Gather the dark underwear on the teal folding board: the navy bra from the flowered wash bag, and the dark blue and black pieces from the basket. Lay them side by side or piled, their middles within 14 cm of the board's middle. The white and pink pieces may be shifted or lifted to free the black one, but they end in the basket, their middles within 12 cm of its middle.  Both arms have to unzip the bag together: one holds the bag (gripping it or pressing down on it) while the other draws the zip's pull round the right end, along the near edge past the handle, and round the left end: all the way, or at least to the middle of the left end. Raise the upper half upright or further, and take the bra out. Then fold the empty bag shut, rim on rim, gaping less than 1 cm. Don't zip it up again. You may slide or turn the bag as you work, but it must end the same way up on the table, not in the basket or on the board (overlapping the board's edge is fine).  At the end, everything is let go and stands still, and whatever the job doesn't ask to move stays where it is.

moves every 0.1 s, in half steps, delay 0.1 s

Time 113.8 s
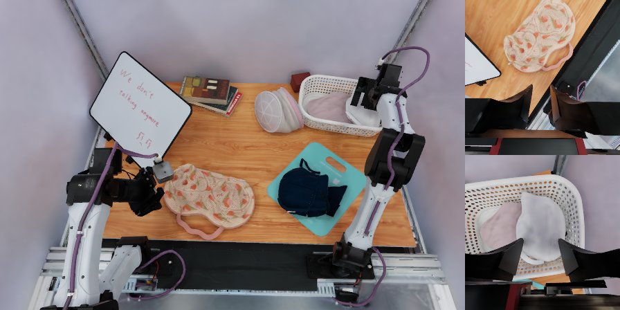C560 R625715432524572565594501465083 L451696325553579531550500414037

R497562501491500504460
R497560501491500504460
R497560501491500504460
R497560501491500504460
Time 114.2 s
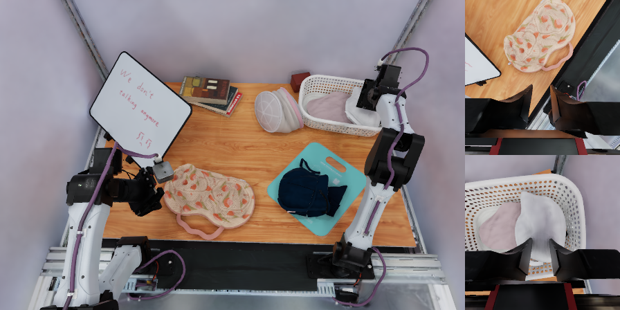C560 R625716432524572565594501465032 L451696325553579531550500414037

R497558498491500504476
R494556490488500505489
R494550487488500505489
R493546484488500505489
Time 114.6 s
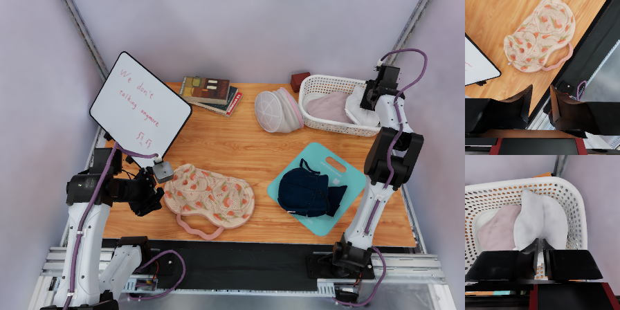C560 R626718434525571566593501464011 L451696325553579531550500414037

R493542484488500505490
R493542484488500505490
R491542483487500506490
R492542482485500505490
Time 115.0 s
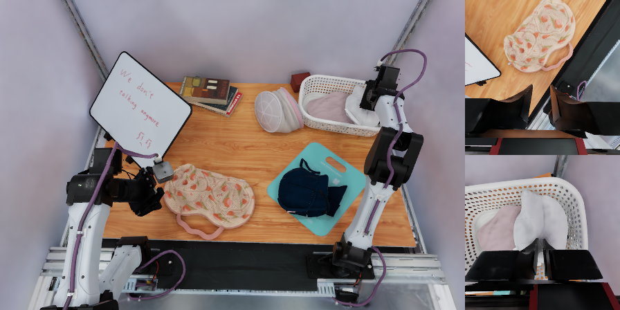C560 R626718435525570567593501464011 L451696325553579531550500414037

R492542482485500505490
R492542482485500505490
R492542482485500505490
R492542482485500505490
R492542482485500505490
R492542482485500505490
R492542482485500505490
R492542482485500505490
R492542482485500505490
R500500500500500500490
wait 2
R499504497
R499504497
R499504497
R494476503500500500490
R486448508503500499490
R463436515503498499490
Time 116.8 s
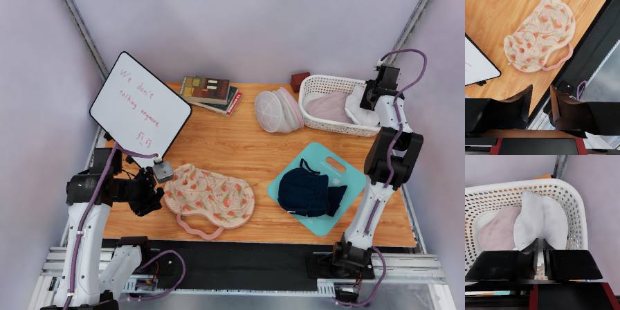C560 R626717435525570567593501464011 L451696325553579531550500414037

R439428520503496499490
R414434524503492499490
R400442525504488500490
R410448523504490500490
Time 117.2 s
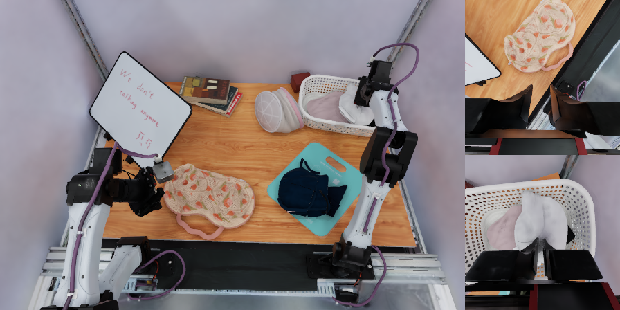C560 R617716437523573565594500467011 L451696325553579531550500414037

R418454521504492500490
R422460522504494500490
R429462519505494499490
R435474515507496500490
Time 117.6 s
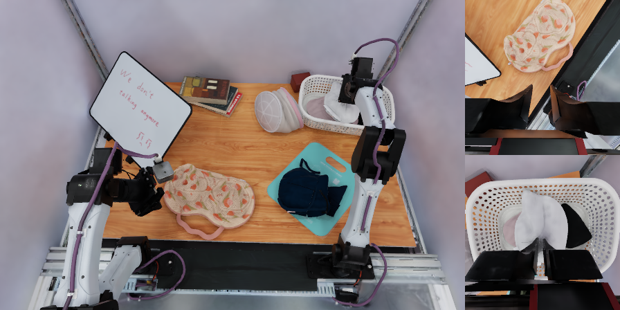C560 R604716439519574564596500472011 L451696325553579531550500414037

R445484514506496501490
R455492513506498501490
R472494509506498501490
R480500507
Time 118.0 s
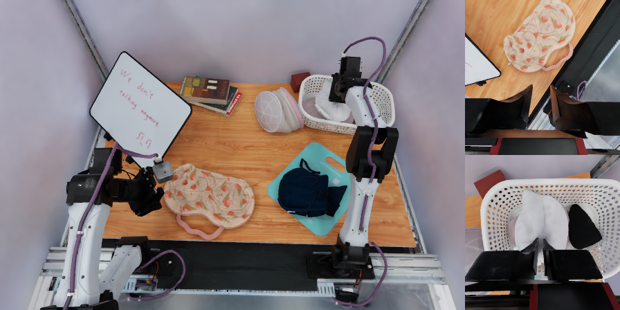C560 R597717441518573565597499474011 L451696325553579531550500414037

R482506503
R481510501
R480512498
R479514497
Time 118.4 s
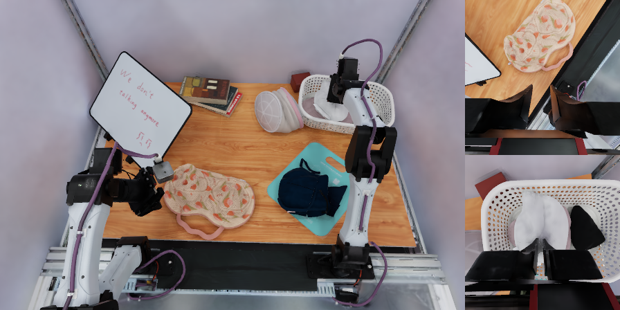C560 R596718443519572567596500474011 L451696325553579531550500414037

R478518494
R478524494
R479526492495498504490
R478526490495498504490
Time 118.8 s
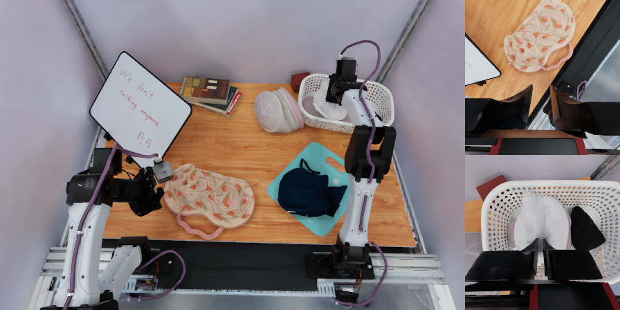C560 R596718444520570569596499473011 L451696325553579531550500414037

R479524488493498505490
R480524486493498505490
R481524484490498506490
R481524484490498506490
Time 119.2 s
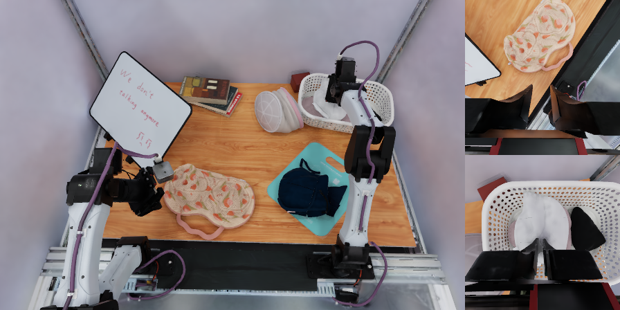C560 R596718444520569570596499473011 L451696325553579531550500414037

R481524484490498506490
R481524484490498506490
R481524484490498506490
R481524484490498506490
R481524484490498506490
R481524484490498506490
R481524484490498506490
R481524484490498506490
R487518490494498503490
R494510494496498502490
R492510493496498502540
R492510493496498502540
R492512493496498502540
R492518486492498502524
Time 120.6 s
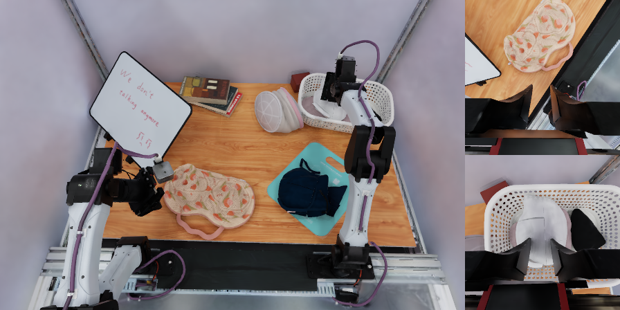C560 R595718445520568571596500473048 L451696325553579531550500414037

R493514489492498502519
R498512487493500500511
R503512488493500500500
R502512489493500500500
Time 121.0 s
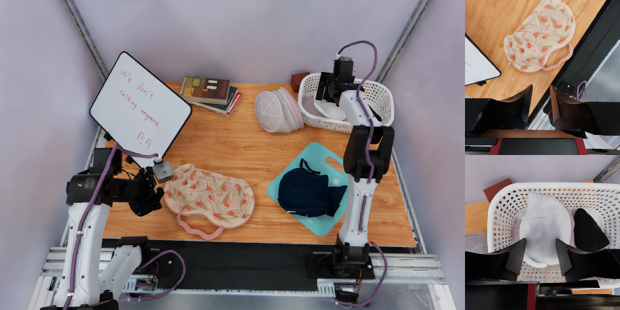C560 R593718445519568571597500474069 L451696325553579531550500414037

R502512489493500500500
R503480483492502502500
R504446477492502502500
R528436468491504504500
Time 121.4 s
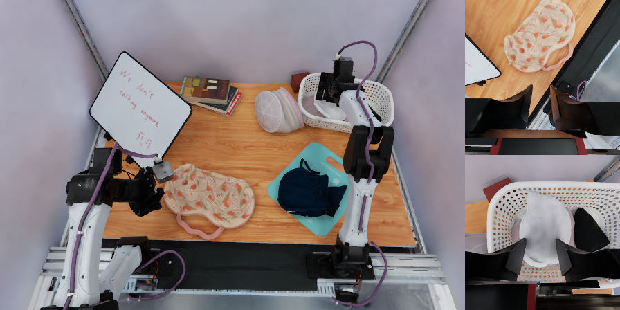C560 R593718444518569570597500474069 L451696325553579531550500414037

R552432466494508503500
R580436470501510503492
R600440473506514501491
R599440477509512501493
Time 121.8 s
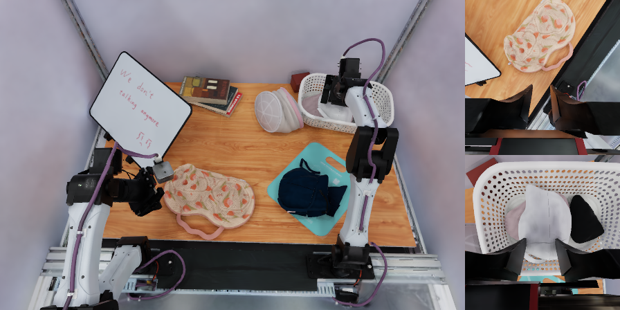C560 R598718437518577561596500472064 L451696325553579531550500414037

R601444474510512499494
R597448473509510496495
R589448475509508496500
R566446486511504493500
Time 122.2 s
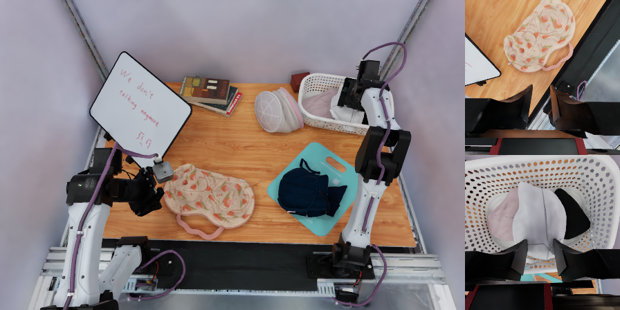C560 R611719433519580557594503466057 L451696325553579531550500414037

R571446486511506490493
R574448485509508489493
R578448486510510487494
R579448484508510486500
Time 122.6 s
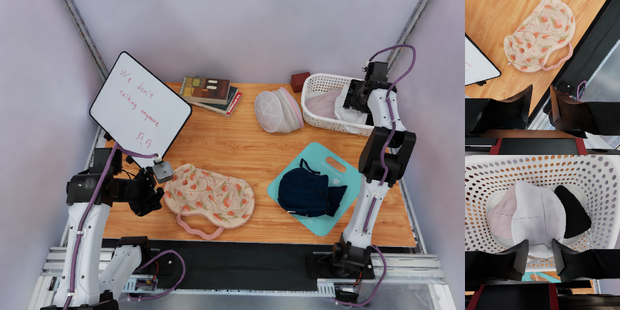C560 R614720431516581557594506466052 L451696325553579531550500414037

R576448485509510484500
R570448488509508484500
R563448491509508484500
R566448490509508484500
